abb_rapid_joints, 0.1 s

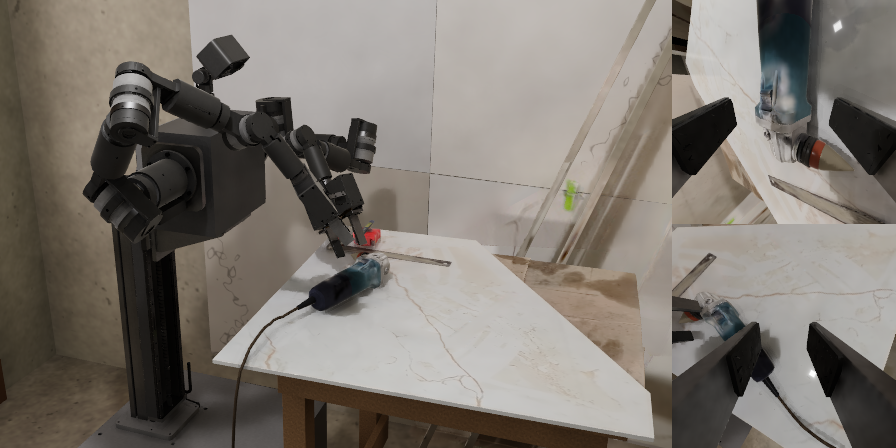R joints 50 67 131 109 105 -30 -137, 429 -199 209, 50 30 -81, 50 -86 0, 38. L joints -5 99 152 101 117 104 14, 379 -12 105, 51 -34 -79, -74 29 -60, 78. Camera 946 -1679 806, -32 88 -34, 94 34 0
T_ROB_R: MoveAbsJ [50.4,66.7,131.3,108.7,104.7,-30.0,-136.9], vmax, fine, tool0;
T_ROB_R: g_MoveTo 37.8;
T_ROB_L: MoveAbsJ [-5.1,98.9,151.8,101.3,117.4,104.4,13.8], vmax, fine, tool0;
T_ROB_L: g_MoveTo 77.8;

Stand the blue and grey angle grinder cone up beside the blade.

T_ROB_R: MoveAbsJ [50.4,66.7,131.3,108.6,104.8,-30.0,-136.9], vmax, fine, tool0;
T_ROB_R: g_MoveTo 37.5;
T_ROB_L: MoveAbsJ [-5.0,99.0,152.1,100.8,117.7,104.1,13.6], vmax, fine, tool0;
T_ROB_L: g_MoveTo 78.1;
